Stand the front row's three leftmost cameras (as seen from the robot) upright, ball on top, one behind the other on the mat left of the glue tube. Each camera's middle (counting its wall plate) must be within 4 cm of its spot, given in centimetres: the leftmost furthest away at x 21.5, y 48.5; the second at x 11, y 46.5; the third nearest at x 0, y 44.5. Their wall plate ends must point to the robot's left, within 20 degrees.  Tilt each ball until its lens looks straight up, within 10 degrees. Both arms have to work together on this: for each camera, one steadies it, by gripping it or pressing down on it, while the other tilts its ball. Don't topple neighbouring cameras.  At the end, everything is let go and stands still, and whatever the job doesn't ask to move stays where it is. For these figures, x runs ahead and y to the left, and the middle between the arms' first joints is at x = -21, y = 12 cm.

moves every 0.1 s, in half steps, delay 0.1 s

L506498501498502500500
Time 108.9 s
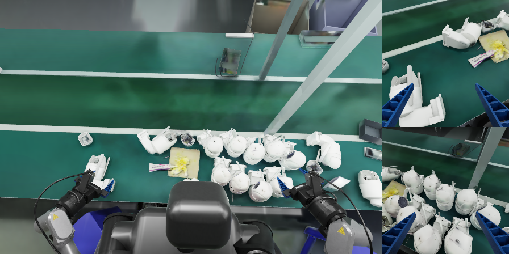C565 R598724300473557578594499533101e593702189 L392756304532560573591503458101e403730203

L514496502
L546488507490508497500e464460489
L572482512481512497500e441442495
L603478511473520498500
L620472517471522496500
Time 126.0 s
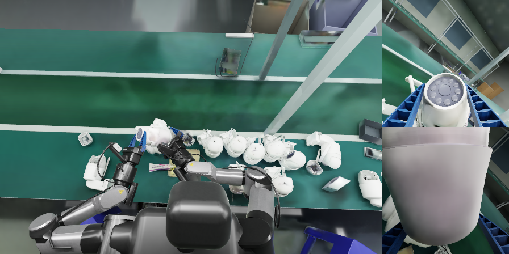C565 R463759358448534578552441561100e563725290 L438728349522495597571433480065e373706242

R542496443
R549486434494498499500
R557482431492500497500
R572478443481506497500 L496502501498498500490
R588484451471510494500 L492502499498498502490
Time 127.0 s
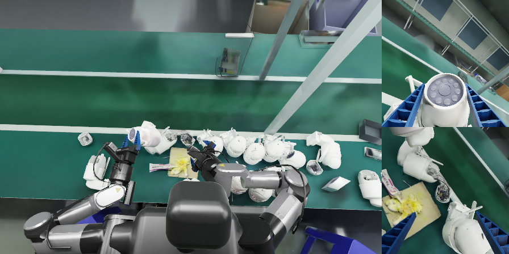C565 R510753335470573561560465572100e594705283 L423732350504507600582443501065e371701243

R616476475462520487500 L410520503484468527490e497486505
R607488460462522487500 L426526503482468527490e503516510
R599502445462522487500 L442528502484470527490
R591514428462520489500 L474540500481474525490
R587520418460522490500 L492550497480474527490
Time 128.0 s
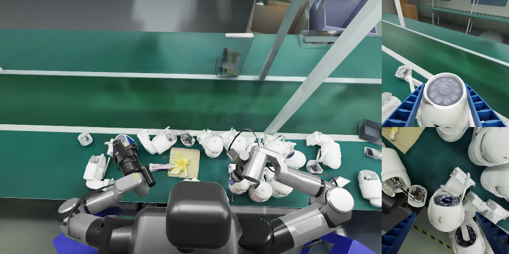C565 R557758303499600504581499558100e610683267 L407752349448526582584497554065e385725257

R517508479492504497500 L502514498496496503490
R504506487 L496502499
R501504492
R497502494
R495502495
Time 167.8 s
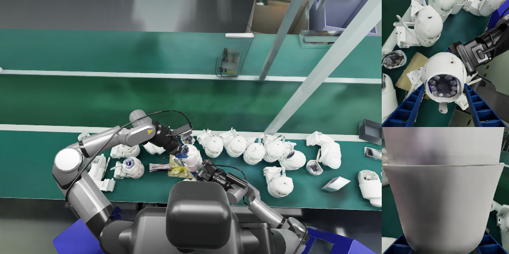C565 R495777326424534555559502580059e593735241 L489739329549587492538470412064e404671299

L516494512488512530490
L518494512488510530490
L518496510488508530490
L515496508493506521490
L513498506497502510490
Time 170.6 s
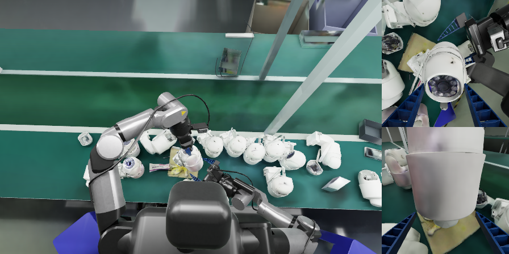C565 R505776319424532556560502580100e603723242 L492738331520595477537471412064e431663306

R560492455 L495500497500496500490e497478492
R549496462 L489498494500494502490
R531498477 L470500472498484502490
R520504487 L451502453497474505490
R511506494 L428502434495466509490
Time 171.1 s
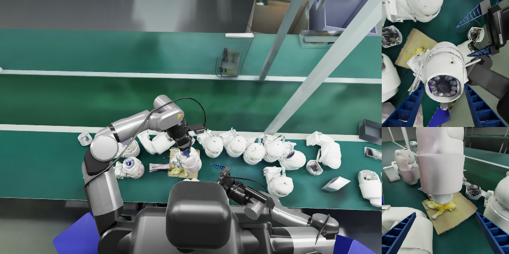C565 R515772312424532556560502580100e611709243 L486738325521595478548471417064e423658302

R508508497 L418502423496460511490
R506506499 L411502418496456511490
R506506499 L411502416495456509490e391498435
R506508499 L413504416493456509490e393514429
R506508499 L417504413493456507490
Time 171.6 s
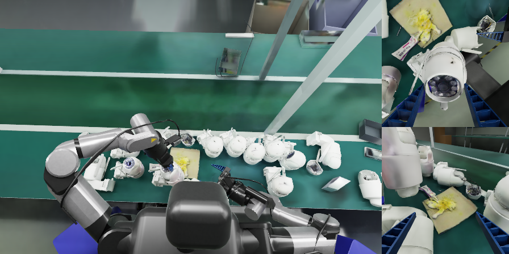C565 R515773312424532556559502580100e612708243 L464739306519597483579475445064e399653287

R506506499 L417506413493458507490
R506506499 L415506415495458509490
R504504499 L417516433498472512490
L420524451502486512490e453524430
L424540481508506515490e470522458
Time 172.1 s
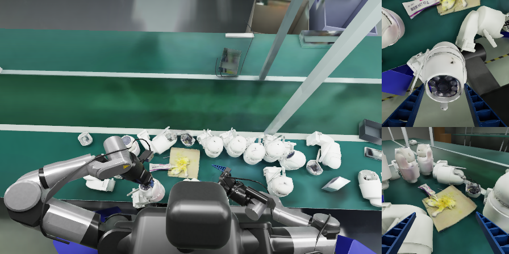C565 R516773311424533556560502580100e612708243 L444741290514598487594482470064e382655269

L425552497511524519490
L438550505509528519490
L448546502506524515490
L469530498503516508490
L487516492501506504490
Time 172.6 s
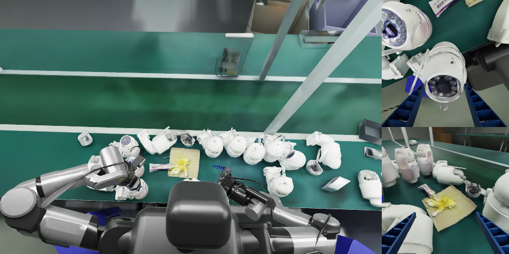C565 R516773312424533556560502580100e612708243 L427752292497600497588501452064e378659263

L497508492
L501506492
L503504492
L503504492
L503504492
L503504492
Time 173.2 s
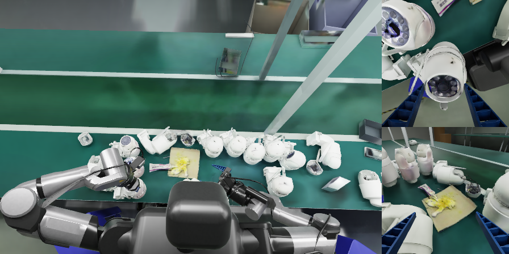C565 R516773312424533556560502580100e612708243 L426753292496600498587503451064e378659263

L503502493
hold
hold
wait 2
L498502500
L496506503
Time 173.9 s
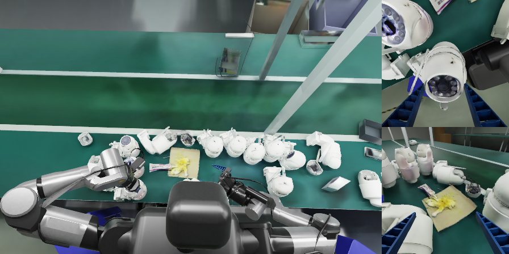C565 R516773312424533556560502580100e612708243 L426753291496600497587502451064e378660264

L491518507500502500490
L487528510
L485534508
L487536506
L490528503
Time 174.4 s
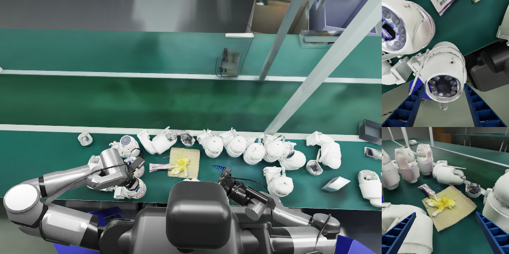C565 R516773312424533556560502580100e612708243 L424760293497600498586502450064e378661265

L496522501
L498512500e496516503
L498508498e494514499
L498504498
hold
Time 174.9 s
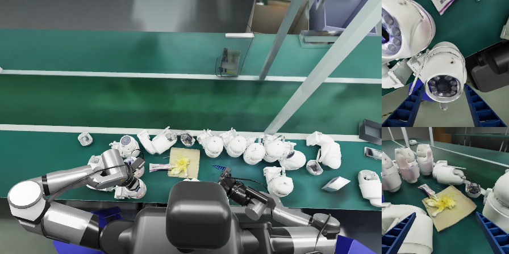C565 R516773312424533556560502580100e612708243 L424763293497600497586502450064e378663266

hold
hold
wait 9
L498502498498500500519
L498502498498500500519
L498496500500500500517
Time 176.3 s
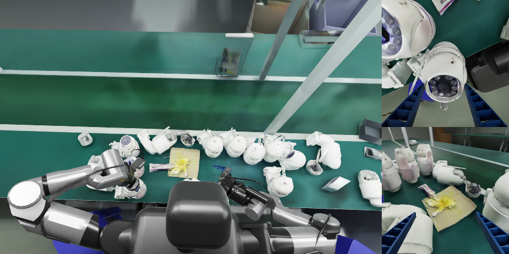C565 R516773312424533556560502580100e612708243 L424763293497600497586501450072e378663266

L500490500
L501466508
L502446514
L503436520
L503436518
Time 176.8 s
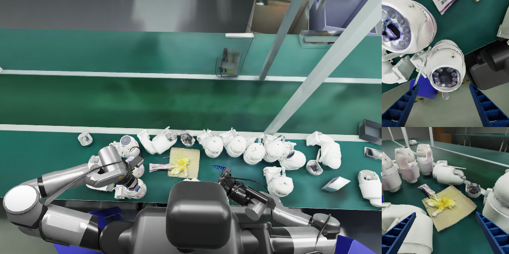C565 R516773312424533556560502580100e612708243 L423754294497600496587501450082e377661264

L502456516
L504476512
L503490504
L501496504
hold
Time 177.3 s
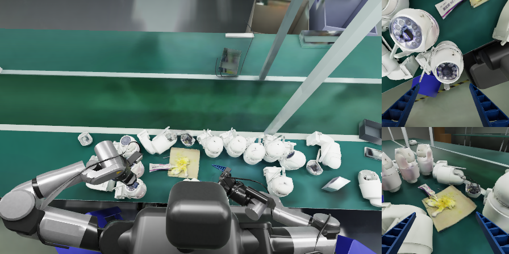C565 R516773312424533556560502580100e612708243 L424748296497600497586501450082e377660262

hold
hold
hold
hold
hold
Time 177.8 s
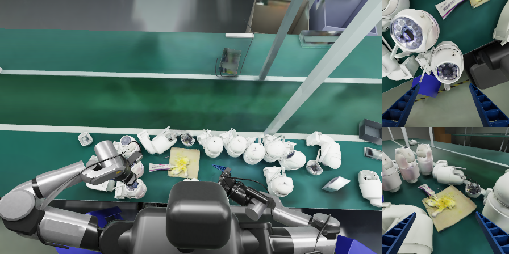C565 R516773312424533556560502580100e612708243 L424748296497600497586501450082e377660262

hold
hold
hold
hold
hold
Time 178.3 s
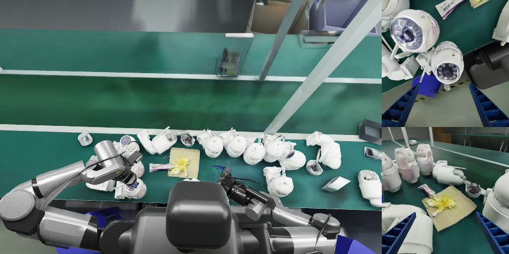C565 R516773312424533556560502580100e612708243 L424748296497600497586501450082e377660262

hold
hold
hold
hold
hold
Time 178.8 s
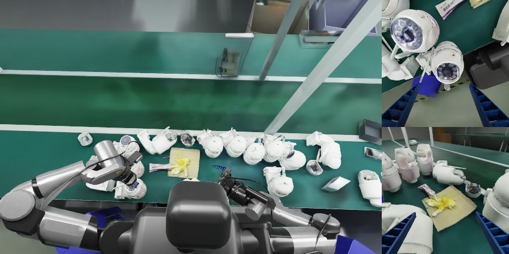C565 R516773312424533556560502580100e612708243 L424748296497600497586501450082e377660262

done
